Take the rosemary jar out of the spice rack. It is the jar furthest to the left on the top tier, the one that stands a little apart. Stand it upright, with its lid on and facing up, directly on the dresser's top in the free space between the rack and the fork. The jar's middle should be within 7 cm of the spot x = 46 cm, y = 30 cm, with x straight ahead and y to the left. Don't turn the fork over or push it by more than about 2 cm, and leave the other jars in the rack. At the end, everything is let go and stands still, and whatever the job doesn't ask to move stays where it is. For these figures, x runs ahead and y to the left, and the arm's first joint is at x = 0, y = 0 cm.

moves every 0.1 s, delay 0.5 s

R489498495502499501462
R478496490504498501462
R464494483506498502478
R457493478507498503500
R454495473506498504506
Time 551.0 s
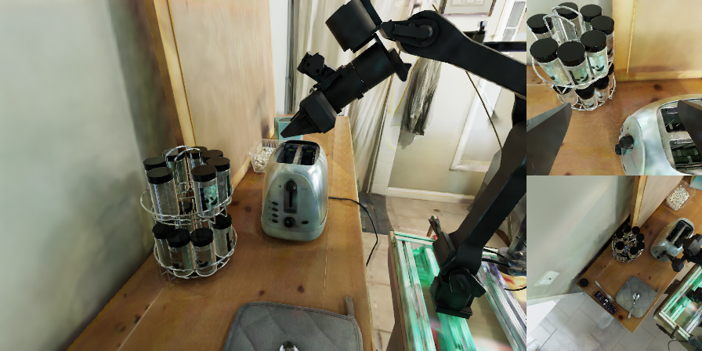C526 R511536380425562523529499596087

R454497471505499504500
R456499470504499504500
R456502470504499504500
R457506469503499504500
R457509468502500504500
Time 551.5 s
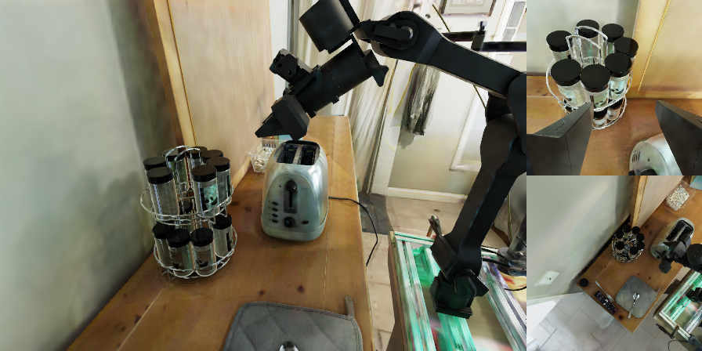C526 R496534371422558525525492596050

R465510474501500503500
R472509480
R483507487500500501500
R489504492
R495502496
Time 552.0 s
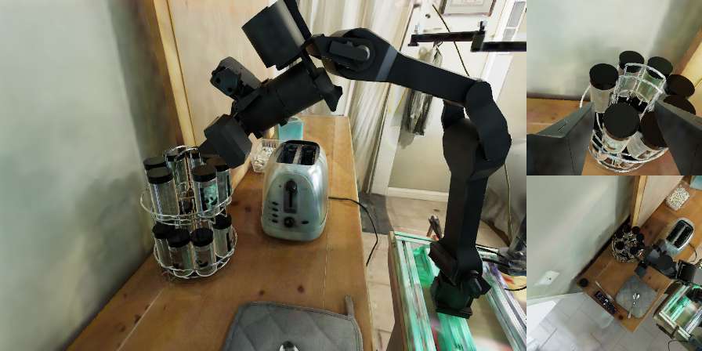C526 R474536355418551527524488596049

hold
hold
hold
hold
hold
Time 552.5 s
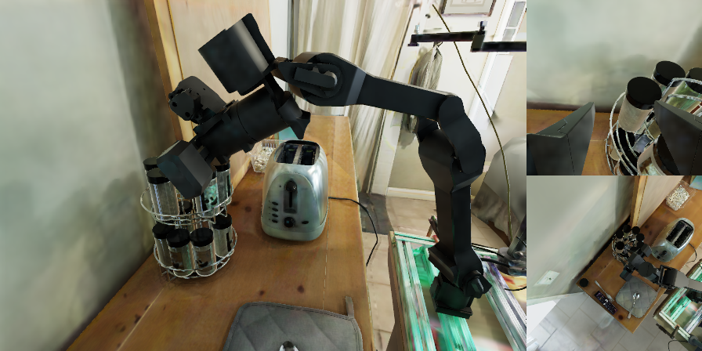C526 R464540347417549527524488596049

hold
R490506509501503501500
R480513519501505501500
R474514519500505501500
R474511513500503500500
R482509506
R490510503
R496509500
R499508500
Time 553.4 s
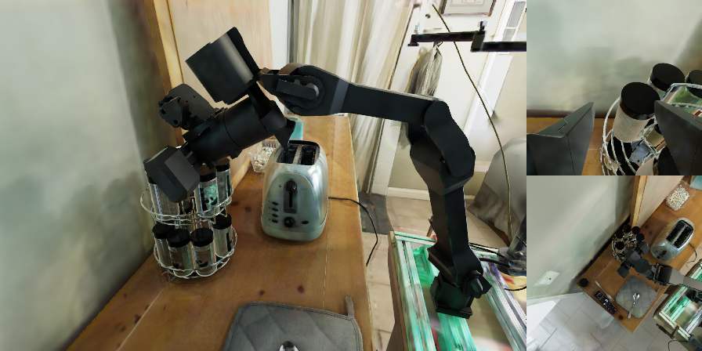C526 R458543351418548531529488595049

R502506499
R503506498
R505506498
R506505497
R506504497
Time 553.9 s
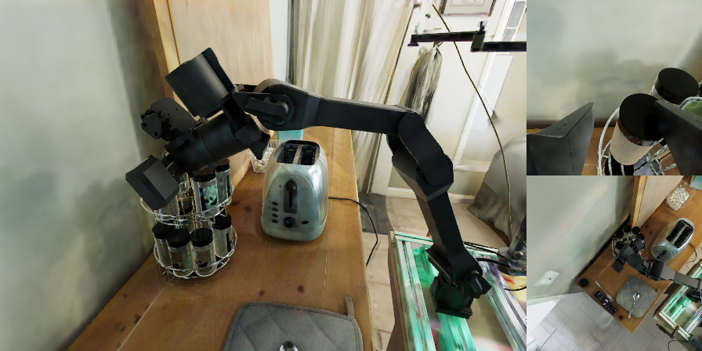C526 R452547354418547533531488594049

R505505498
R503499499
R501493500
R507493499499500498500
R514494499499500498500
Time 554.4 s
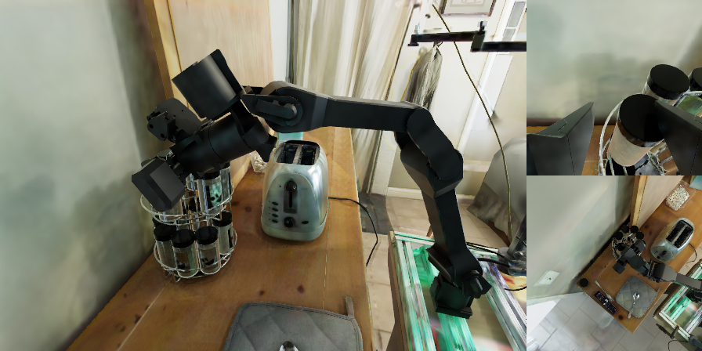C526 R454547353418546533531488594049

R518500501
R520504502
R512503501
R504501501
hold
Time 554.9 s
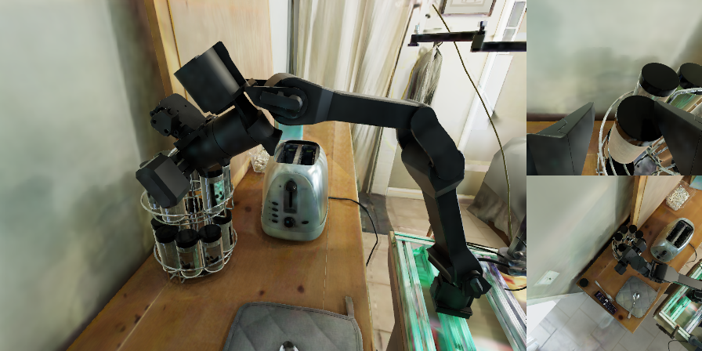C526 R457545353419549533531487594049

hold
hold
hold
hold
hold
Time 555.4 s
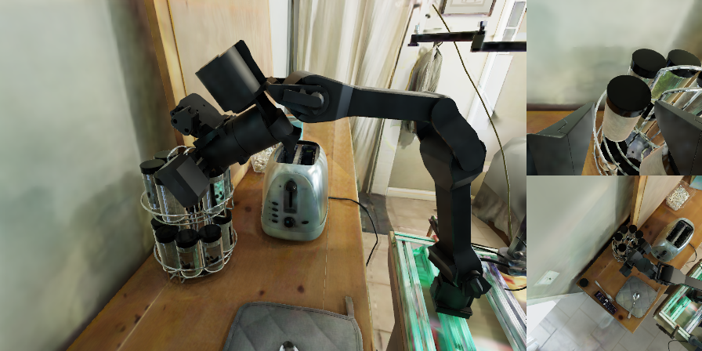C526 R463546353419550532530487594049

R500501501499501498494
R499504504498502496494
R499505504498502496500
R499504504499502497500
R499503502
R498501500
R497502501
R497502502
R496503502
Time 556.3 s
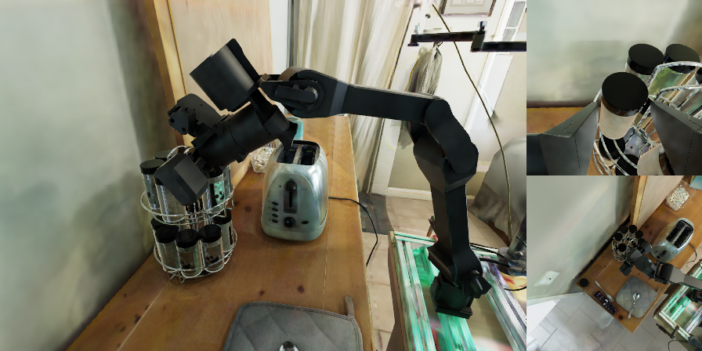C526 R463547355422554533532488594043

R496503502
R496503501
R498502500
R497501501500501500500
R496502501
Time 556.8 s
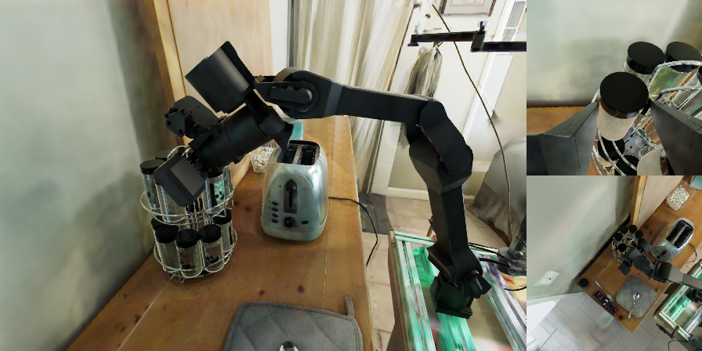C526 R462548355423554534533488594043

R496502501
R498501501500500500486
R499501501500500500486
R500501501500500500490
R500500500500500500492
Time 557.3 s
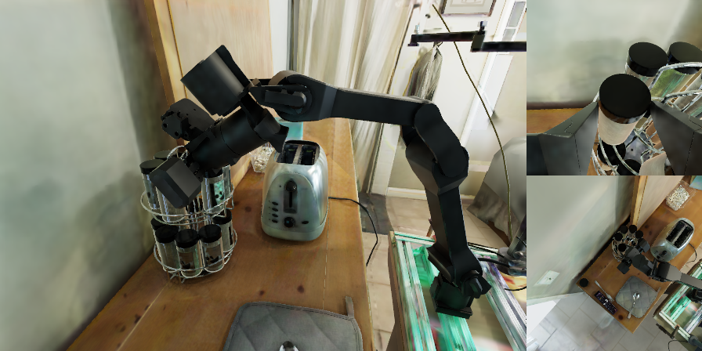C526 R460549356423554534533488594043

R500500500500501500492
R500500500500500500492
hold
hold
hold
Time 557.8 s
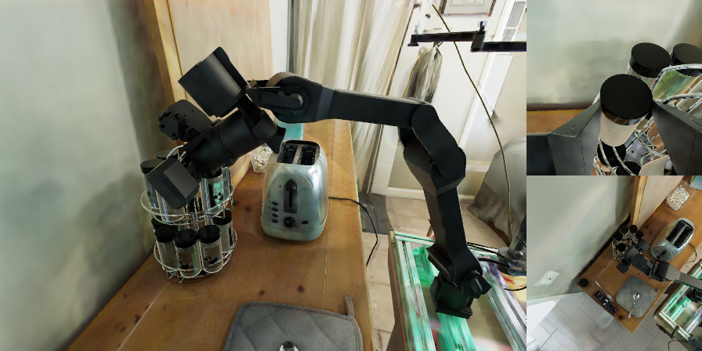C526 R459549356423554534533488594038

hold
R500494499
R499486498
R502479497501498503490
R504475497501497506490
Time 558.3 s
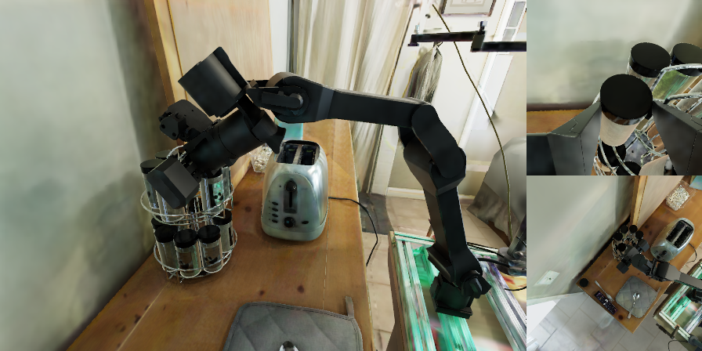C526 R459549356423554534533489594038

R505475494501497507490
R506475491501497506490
R503483477500495505490
R500492466500492504490
R500503453499490500490
R501510448498490497490
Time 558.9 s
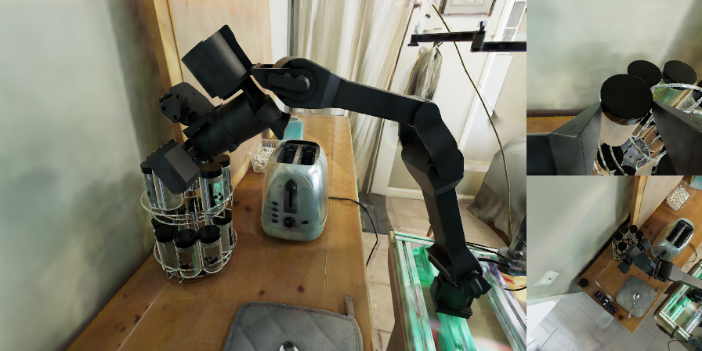C526 R460542355420551533532488594037

R506520448498491496490
R509530450498491496490
R511541459499492496490
R512545467499494496490
R509549476499495497490
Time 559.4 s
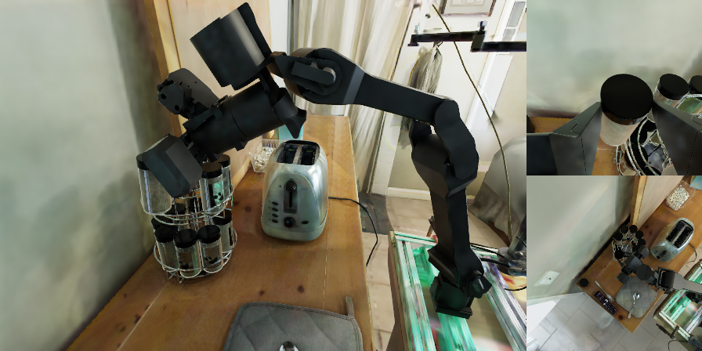C526 R462537340415547523521490597037

R507550482499495499490
R505547490500496501490
R504544493500497501490
R502537495
R501532497
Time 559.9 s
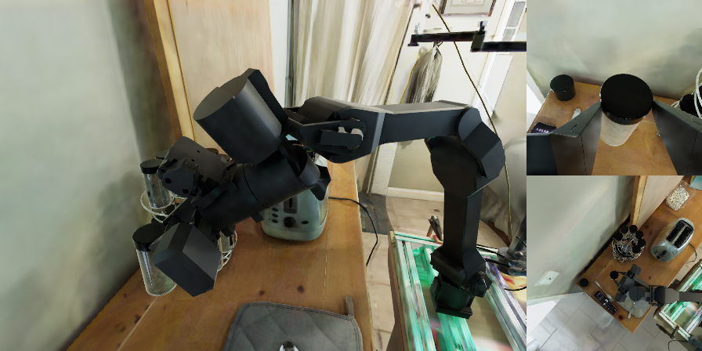C526 R467556319416554511507491599037

R500525498
R500520499
R500513499
R500509499
R500506499
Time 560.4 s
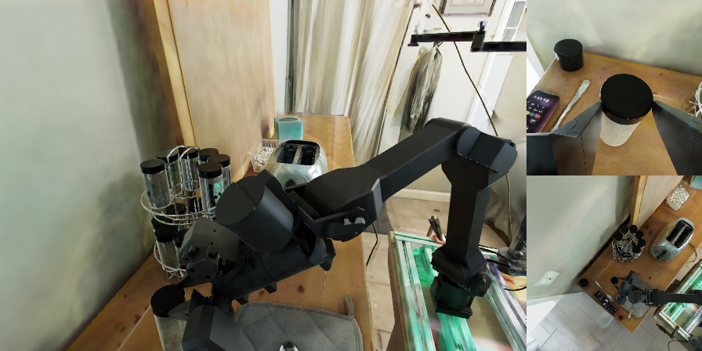C526 R469578315416554507503491600037

R500506500
R500503500
R500502500
R501503499
R501503499
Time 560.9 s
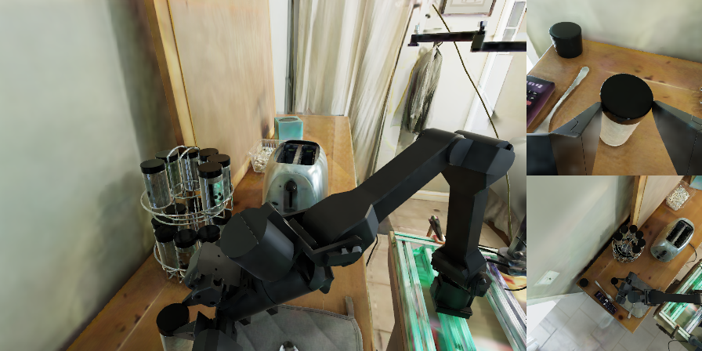C526 R470586315416554507503491600037

R500502500
R501502499
R501502499
hold
hold
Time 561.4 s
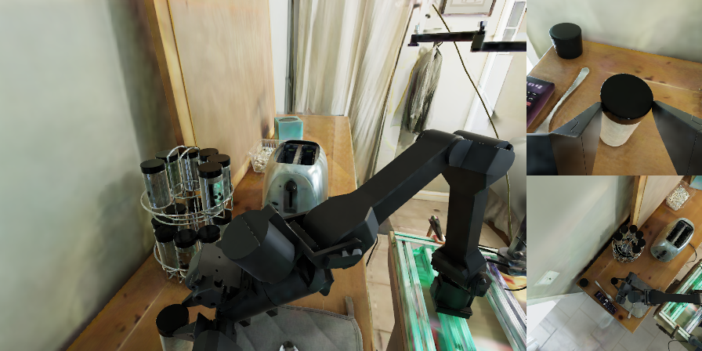C526 R469586315415553507503492600037

hold
R500501500500499499521
R500501501500499499521
R500501500500500500514
R499498500
R499497501
R499497499
R500499500
R503492500
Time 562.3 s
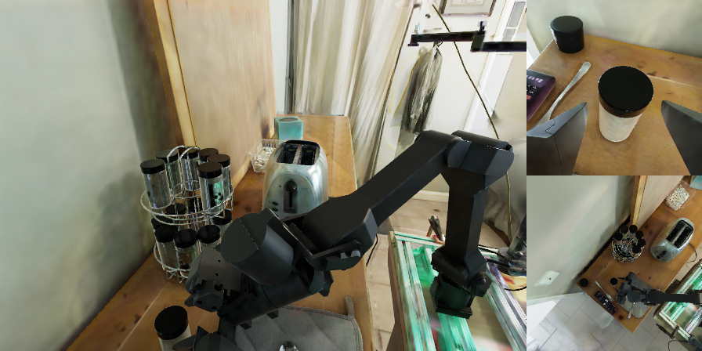C526 R470588314416554506502491600059

R506484500
R513470499500499500500
R519461498500498500500
R523456497500497500500
R523456498
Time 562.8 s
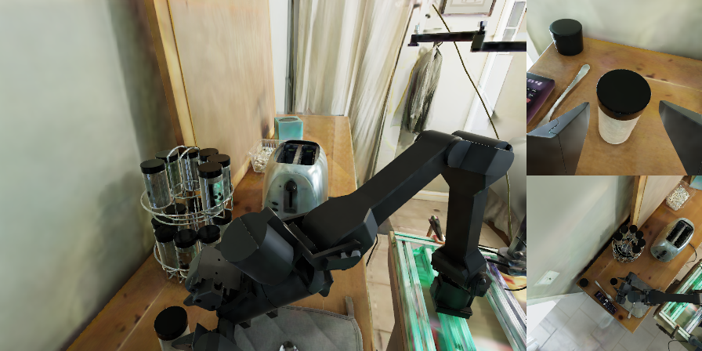C526 R470587315416554507502491600057

R513474499
R504491500
hold
hold
hold
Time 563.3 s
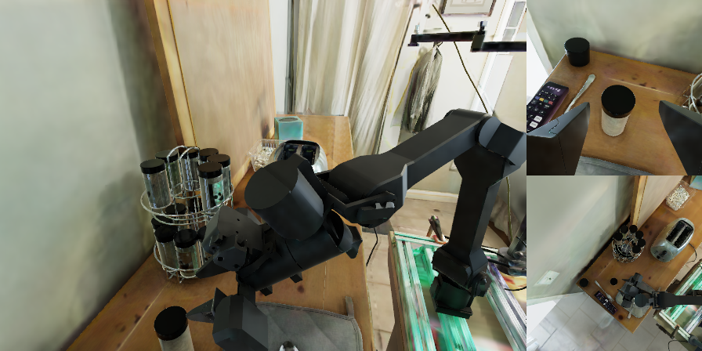C526 R478570314416554504499491600057

hold
hold
hold
hold
hold
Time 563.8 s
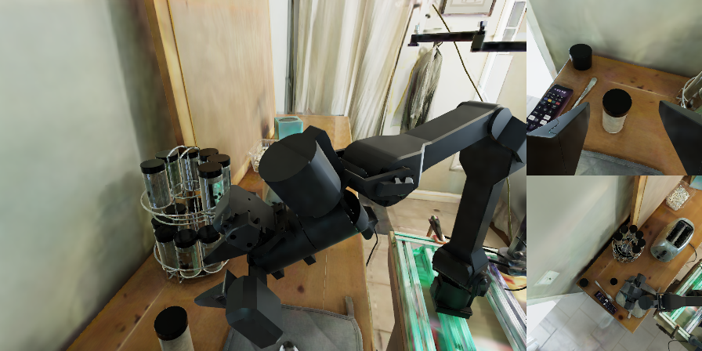C526 R480566314416554504499491600057

hold
hold
hold
hold
hold
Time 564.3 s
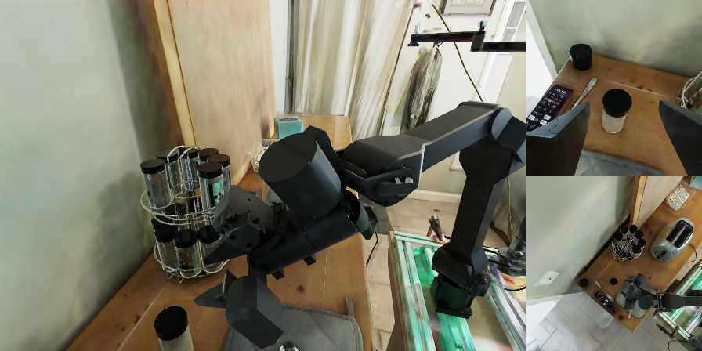C526 R480566314416554504499491600057

hold
hold
hold
hold
hold
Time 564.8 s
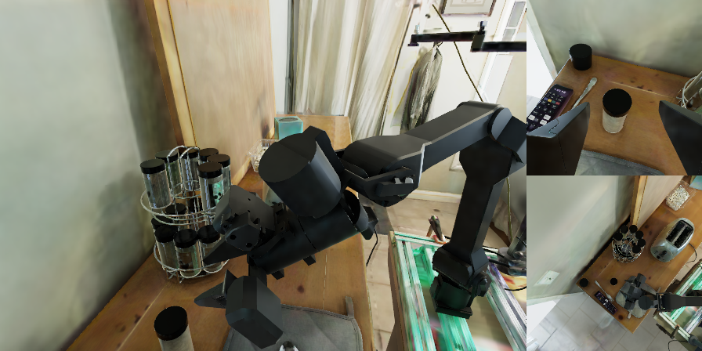C526 R480566314416554504499491600057

done
